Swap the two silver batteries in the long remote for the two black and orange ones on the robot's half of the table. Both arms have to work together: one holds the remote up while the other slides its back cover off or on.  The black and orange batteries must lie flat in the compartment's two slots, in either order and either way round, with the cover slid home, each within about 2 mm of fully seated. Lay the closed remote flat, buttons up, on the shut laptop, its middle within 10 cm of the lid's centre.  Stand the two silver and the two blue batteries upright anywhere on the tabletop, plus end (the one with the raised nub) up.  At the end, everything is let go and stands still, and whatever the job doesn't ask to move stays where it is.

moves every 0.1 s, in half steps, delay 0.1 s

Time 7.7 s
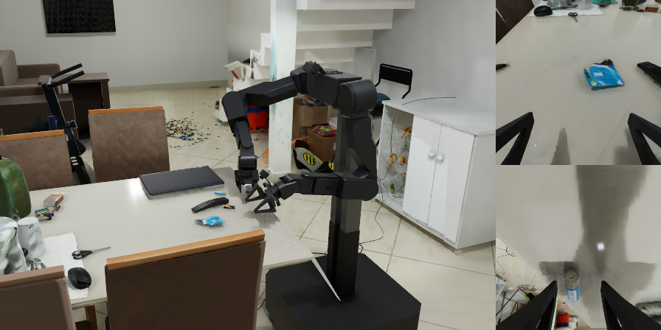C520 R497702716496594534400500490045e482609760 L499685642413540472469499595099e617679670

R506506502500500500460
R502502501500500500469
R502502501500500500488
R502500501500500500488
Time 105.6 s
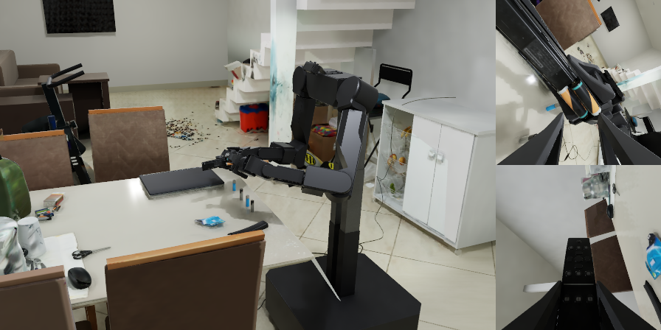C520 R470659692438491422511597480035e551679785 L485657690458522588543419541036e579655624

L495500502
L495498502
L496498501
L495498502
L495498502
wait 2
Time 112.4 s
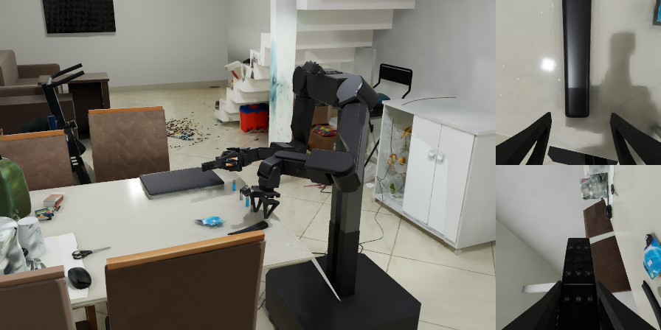C520 R469660692438492422511598481035e551679785 L510692637482598488443499582062e577631606

L498514495
L498510495
L496504492
L498504493
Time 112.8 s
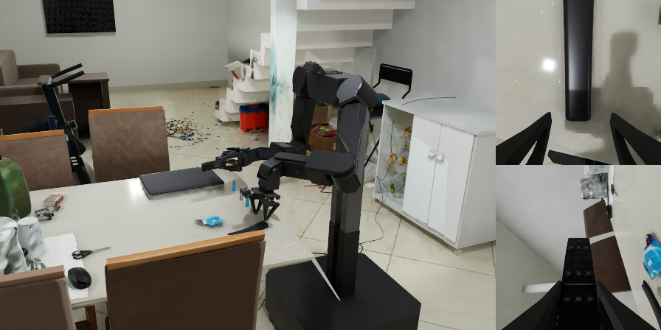C520 R469660692438492422511598481035e551679785 L510694637482598488443500582062e577632607

L496504492
L498504495
hold
hold
hold
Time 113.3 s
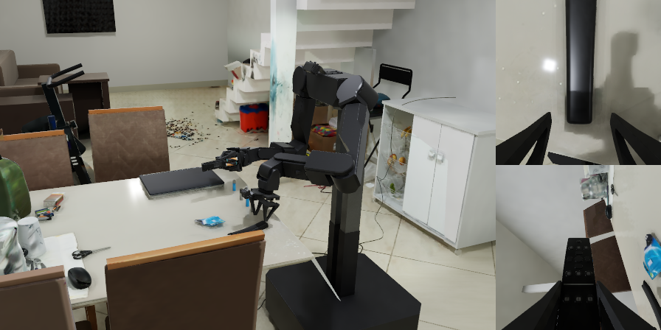C520 R469660692438492422511598481035e551679785 L509694636482598487442500581062e577633607

hold
L501506498
L501512498
L503526499
L503534499
L503534499
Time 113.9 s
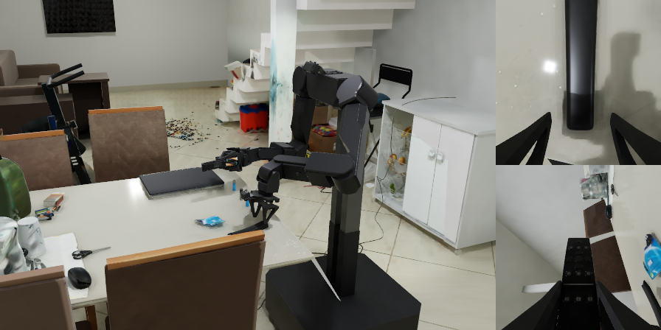C520 R469660692438492422511598481035e551679785 L509697636481597486443500582062e577634608

L503528499500498500500
L502518501
L504512501
L500506500
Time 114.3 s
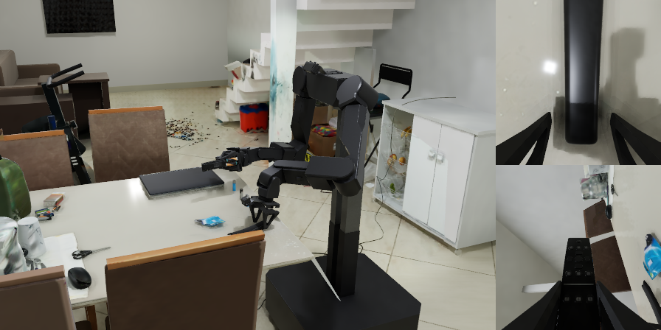C520 R469660692438492422511598481035e551679785 L509702635481597486442501582062e578637609

hold
hold
hold
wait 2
L501500503500500500460
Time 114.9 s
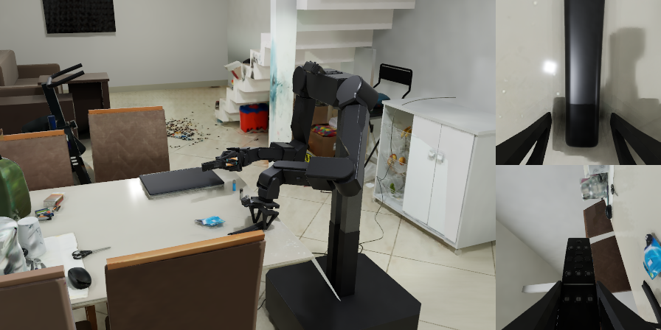C520 R469660692438492422511598481035e551679785 L509702635481597486442501581062e578637609

L501500503500500500460
L501500503500502500460
L502500501500502500467
L502500501500500500467
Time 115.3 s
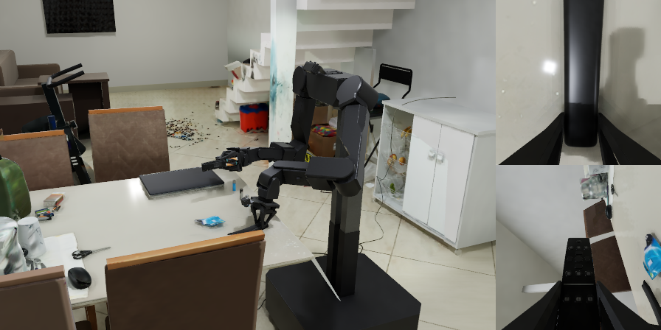C520 R469660692438492422511598481035e551679785 L509702635481597486442501582034e578637609

L502500501500500500467
L502492501
L501484503
L495460515511504504490
L485438531520508509490
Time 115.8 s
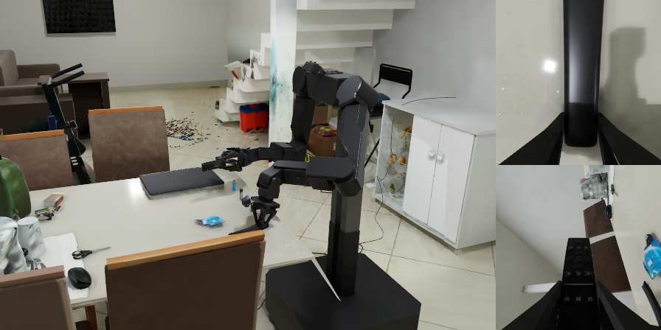C520 R469660692438492422511598481035e551679785 L510702636482598488442500582034e579637609

L472416554537512522490
L465406575551514529490
L465406585558512533490
L473418588558510533490e549560528
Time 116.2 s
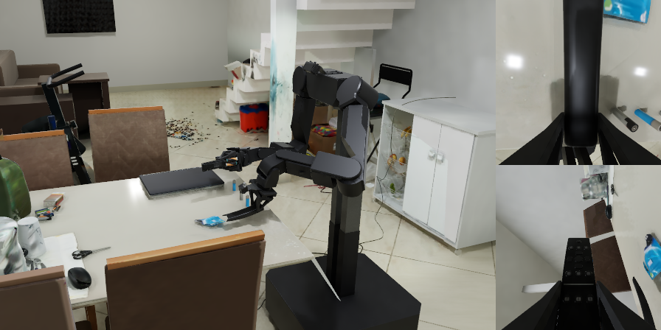C520 R469660692438492422511598481035e551679785 L505688650470593519451468581034e584639609

L469420587558504535490e545574546
L467418599563502537490
L467418594557498542490
L470420585556492541490
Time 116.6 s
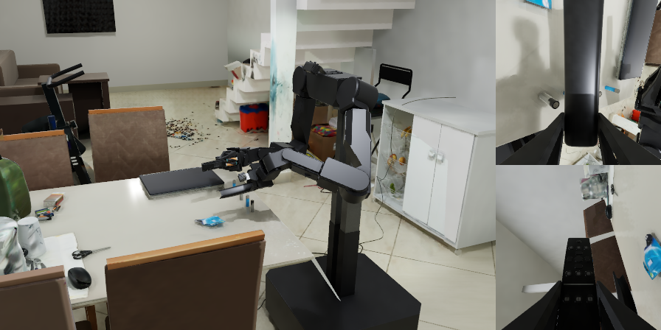C520 R469660692438492422511598481035e551679785 L499673668451567556467427560034e592652618

L474426584553490536490
L476432581547488534490
L479448565536492525490
L483466553524494517490
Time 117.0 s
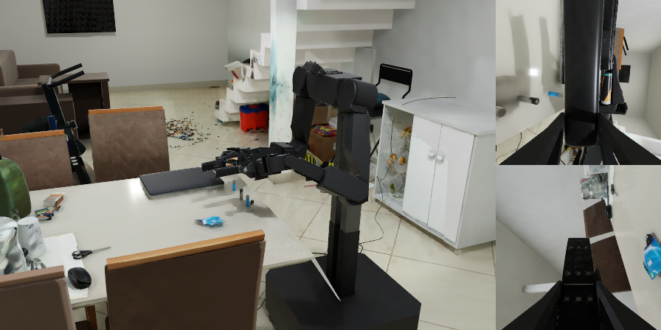C520 R469660692438492422511598481035e551679785 L493661684435531569484405528034e596666634

L484482533509496510490e488522545
L486494521e486514529
L489496513
L493498508
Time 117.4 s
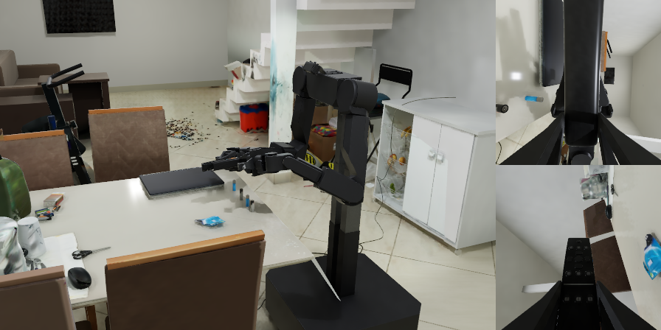C520 R469660692438492422511598481035e551679785 L491658691432522569490403521034e595671643

L495498502
L495498502
L496498501
L496498501
L496498501
L496498501
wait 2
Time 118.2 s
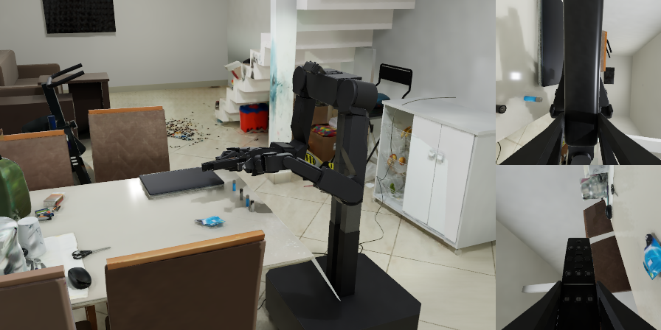C520 R469660692438492422511598481035e551679785 L490658692432522569490403521034e594672644

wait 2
L496500505
L493502508
L488502515
L483504517
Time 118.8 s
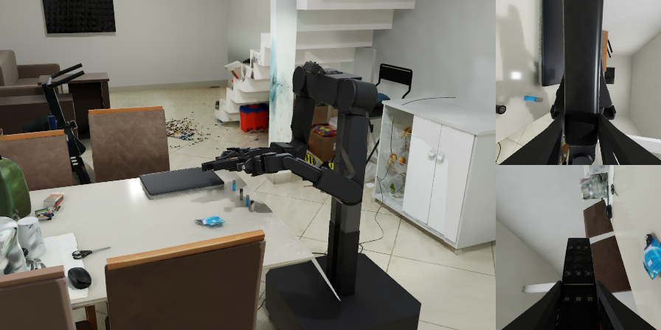C520 R469660692438492422511598481035e551679785 L490659693432523569489403521034e594672644

L483500519
L483498519
L485498518
L486502521
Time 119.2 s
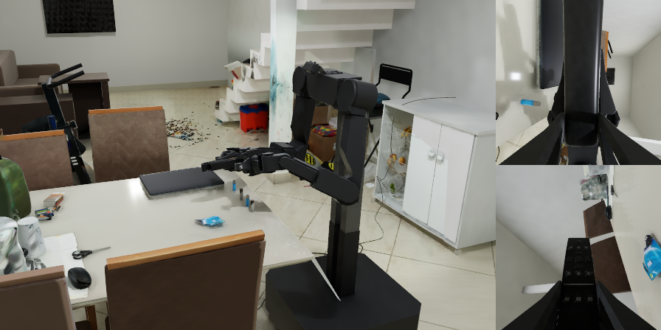C520 R469660692438492422511598481035e551679785 L487660696431522569490403521034e591673647

L491504514
L494504511
R503498497 L497504508
R505498498 L497504508
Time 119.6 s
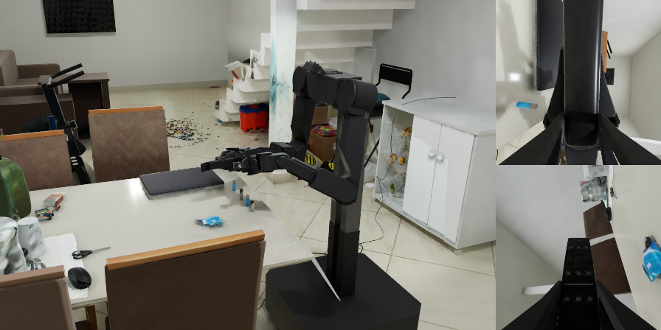C520 R468661693437492423511598481035e551679785 L486660698431522569490403521034e590673648

R505498498 L496504505
R503496497 L495504502
R503496497 L488502498
R503498497 L483502494
R505498498 L479502488
R503498497 L476502483
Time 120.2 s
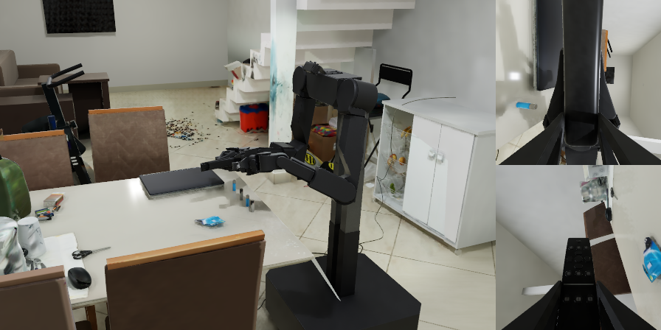C520 R468661693437492423511598481035e551679785 L485660698432522570490403521034e588673648

R504498495 L474502478
R504498495 L475500474
R502498501 L483498475
L486498474
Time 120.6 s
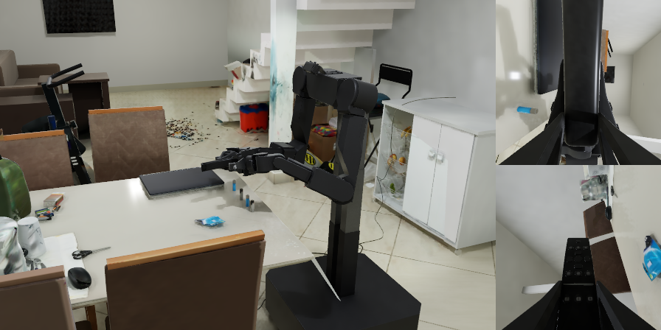C520 R469661692438492422511598481034e551679785 L482660697433522571490403521034e586672647

L489496471
L492494469
L495494471
R497502503 L499496474
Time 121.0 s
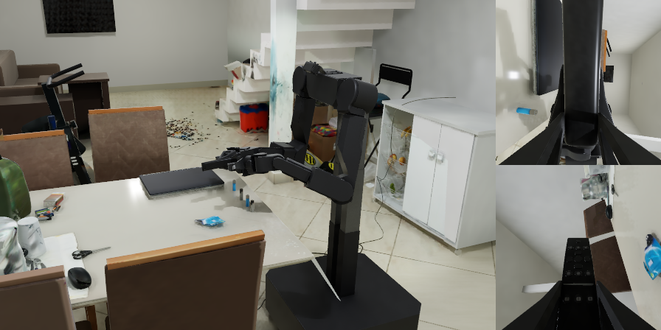C520 R469660692438492422511598481034e551679785 L482659696433521571490403520034e586672646

R494502504 L498496476
R494502504 L496496475
R494502504 L496494475
R496502505 L496496475
R497502503 L495494477
R494502504 L495496479
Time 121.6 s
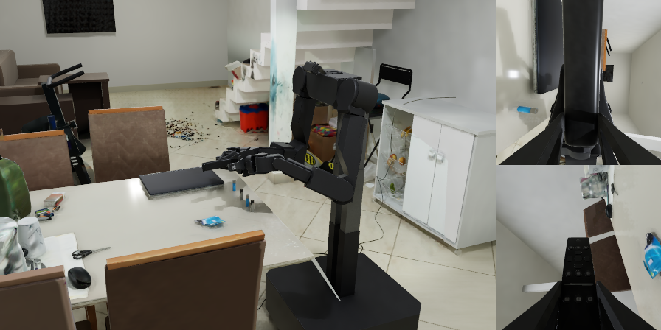C520 R470660692439492421511598481034e551679785 L482659695434521572490402520034e586671646

R494502504 L496496482
R496504505 L496496482
R496504505 L496496482
R496502505 L496496482
R494502504 L495496483
R496502505 L495496483
R496502505 L494496481
R496502505 L495496483
R494502504 L495496483
R496502505 L495496483
R496502505 L495496483500496500519
R496502505 L496496482500496500519
R494502504 L495496483499496502518
R497502503 L500498506
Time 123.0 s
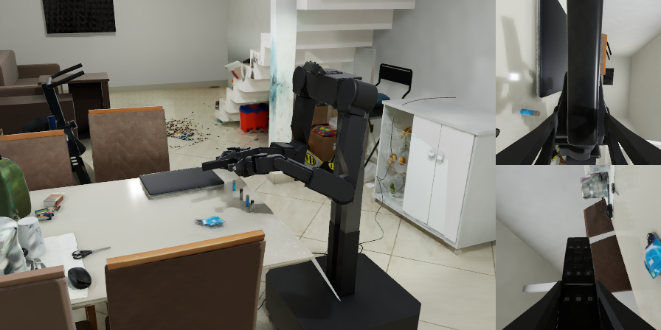C520 R470660692438491422511598481034e551679785 L482659691431522569489403520050e587671645

R497504501 L502502513
L502502511
L501502509
R492508512504500501490 L504498499
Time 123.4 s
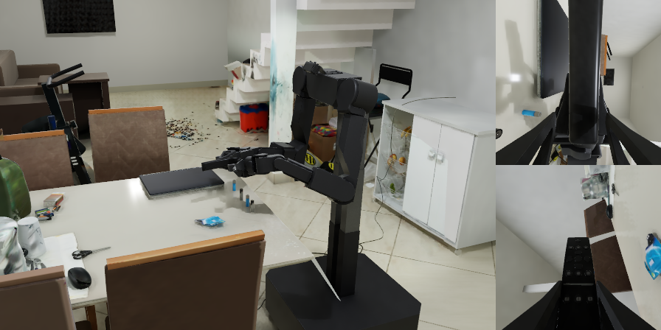C520 R469660692438491422511597481034e551679786 L482659691431522569489403520052e587671644

R486512522508500503490 L508496490
R469520544524502511490 L516492474
R456526559536502517490 L522488463
R445522565548500526490 L522490457
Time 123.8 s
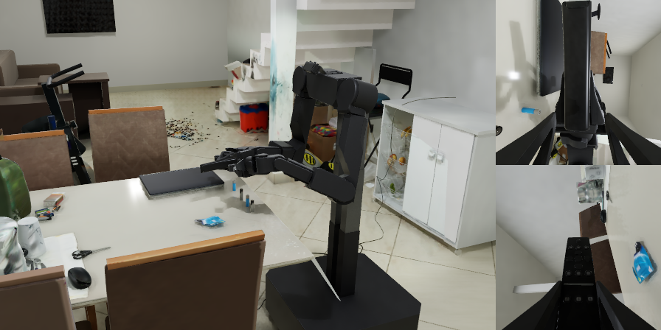C520 R467664697438498421507599491035e548677791 L482659690432522570489403520052e587670643

R442516562556500533490 L519486471
R446518557560500534490 L515490488
R450524552561498530490 L512496496
R450526552561498530490 L511498500
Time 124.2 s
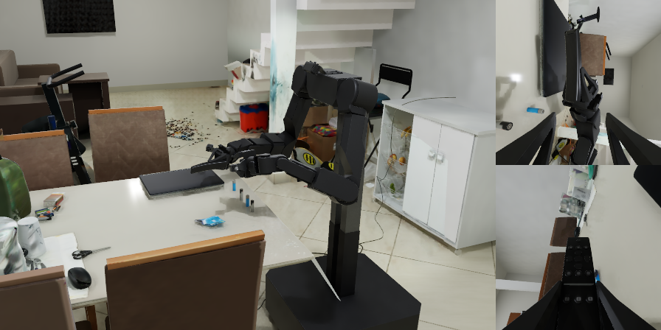C520 R456669712435516425487594531035e537670805 L484657684431522569490403521052e589669640

R446522555563498533490e445456542 L511498500
R444530561565500532490e449454537 L511498500
R442534562566502530490 L511498500
R442534562568500530490 L509500499
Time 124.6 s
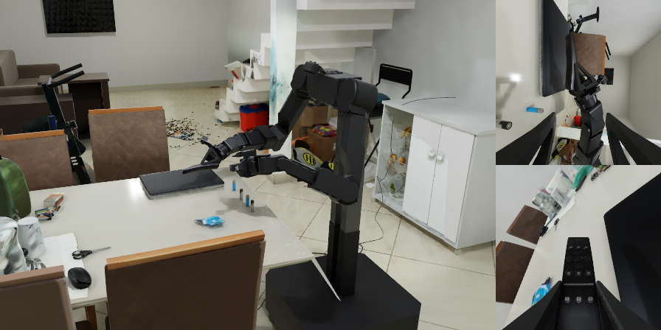C520 R446675723430532436468566568035e527662814 L484656684431521569490403520052e589669640

R442528562563502531490 L506500500
R447534560560502528490
R450540557557502524490
R458542547546502520490
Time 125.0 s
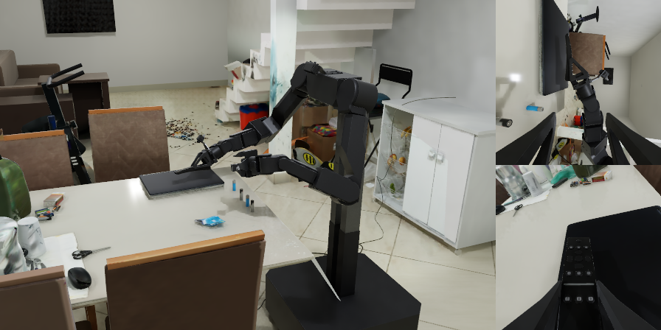C520 R436681735421540453459522588035e518653819 L485656684431521570490403520052e590669640

R465544539533502514490
R479542522519502507490
R486536514509502503490e501508490
R490518503e503510491
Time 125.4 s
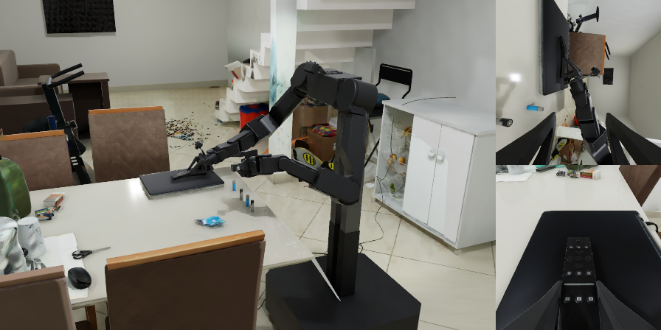C520 R431689742417542462458501591035e515651819 L485656684431521570490403520052e590669640

R496514499
R501508496
R500508500
R500506500
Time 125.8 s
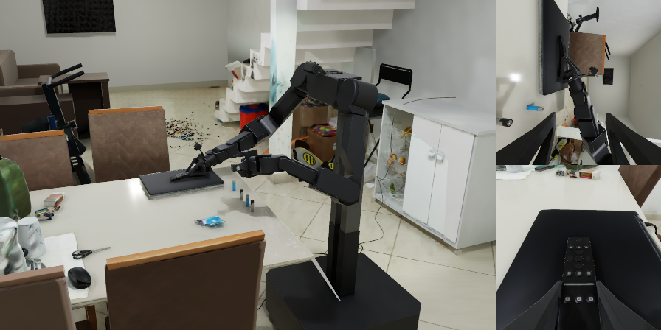C520 R430690742417541462459500591035e515651818 L485656684431521570490403520052e590669640

R500506500
R501506498
R501506498
R501504498
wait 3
R502502501500500500517
R502502501500500500517
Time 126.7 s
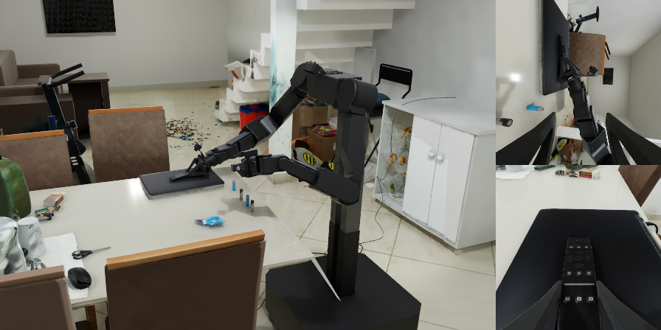C520 R430691742417541463459500591035e515651817 L485656684431521570490403520052e590669640

R502502501501500498515
R502504501
hold
hold
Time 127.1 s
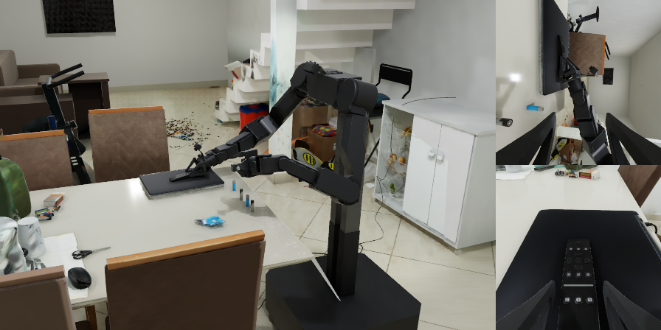C520 R430690742417541463459500591049e515651817 L485656684431521570490403520052e590669640

hold
R503492499
R502482501
R502458501
R503436499
R510410508498498506500
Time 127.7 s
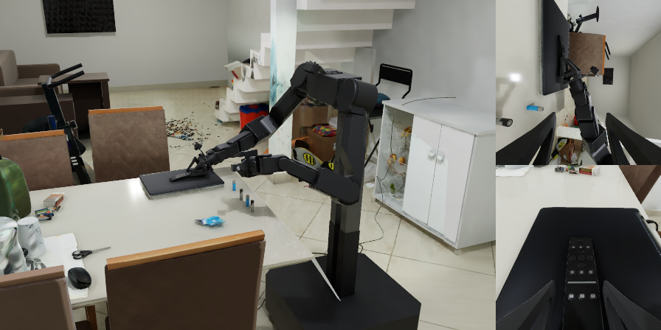C520 R431689741418544463459500591049e515651818 L485656684431521570490403520052e590669640

R521396514497498508500
R525402513497498508500
R529422508498498506500
R520458503
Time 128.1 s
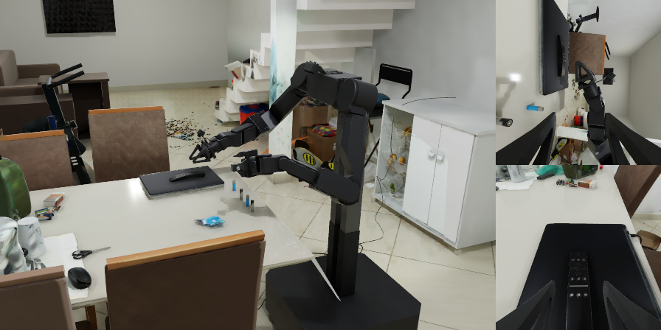C520 R435674744417543463460500591049e516647824 L485656684431521570490403520052e590669640

R510480501
R501494504
R499496508
R500496506
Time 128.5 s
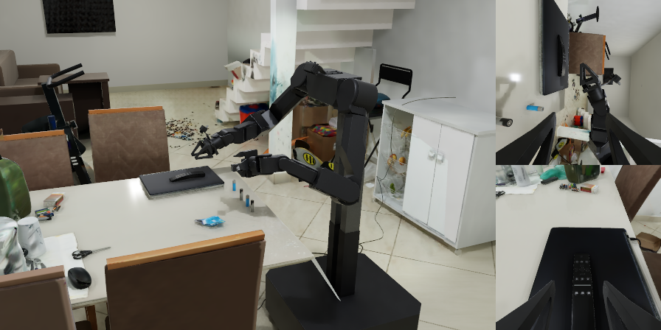C520 R437670743417542462459500591049e516646826 L485656684431521570490403520052e590669640

R499498504
hold
hold
hold
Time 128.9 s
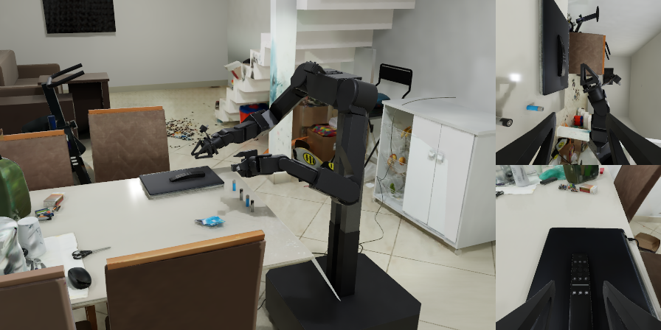C520 R437670744417542463459500591049e516645826 L485656684431521570490403520052e590669640

hold
hold
hold
hold
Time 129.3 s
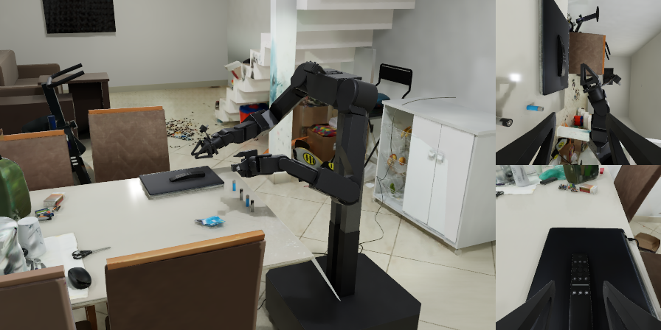C520 R437670744417542463459500591049e516645826 L485656684431521570490403520052e590669640

hold
hold
hold
hold
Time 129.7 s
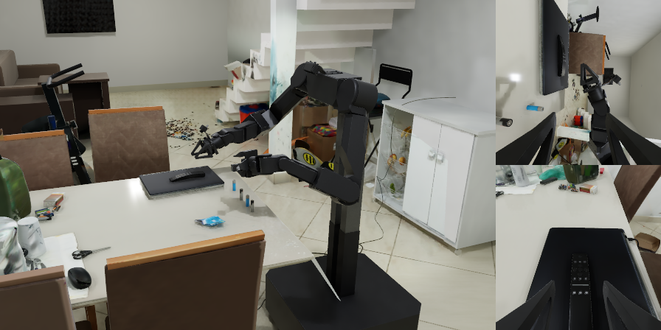C520 R437670744417542463459500591049e516645826 L485656684431521570490403520052e590669640

hold
hold
hold
hold
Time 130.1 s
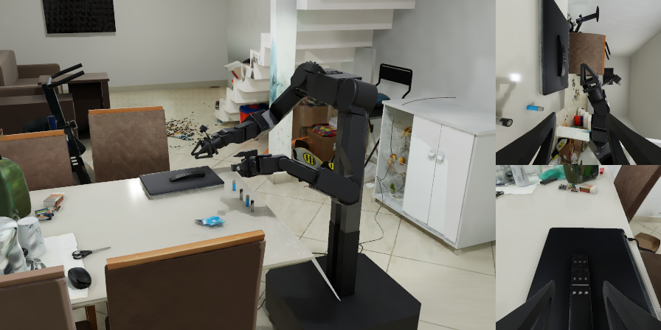C520 R437670744417542463459500591049e516645826 L485656684431521570490403520052e590669640

done
